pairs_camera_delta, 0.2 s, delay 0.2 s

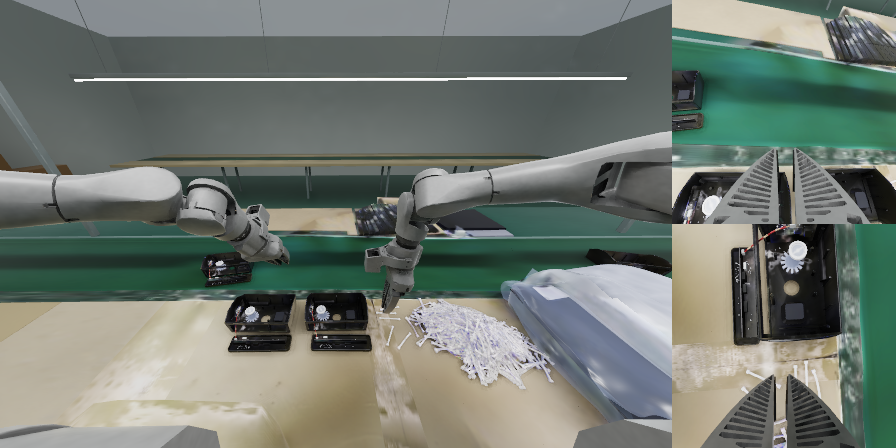R 155 258 601, -9 88 47, 4 -46 88, 13. L -173 121 632, 16 45 88, 98 -14 -10, 19. Base. Camera 595, 0 -89 -46

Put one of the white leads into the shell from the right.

R: position x=+24 y=-3 z=+21 rotation rx=-0.4 ry=+3.0 rz=-3.4 grip=-1 | L: position x=-34 y=-25 z=+9 rotation rx=-0.2 ry=+0.1 rz=-0.4 grip=+2
